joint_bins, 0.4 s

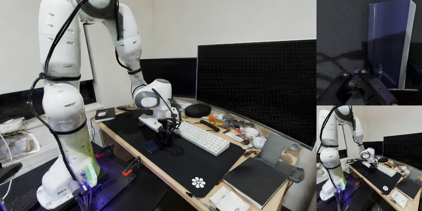R joints -21 11 1 -155 19 165 -28, 138 363 18, -11 1 -99, -97 21 11, 60. Camera 565 -211 502, -56 75 -35, 81 59 -5

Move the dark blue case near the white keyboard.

127 128 128 128 127 128 128 74
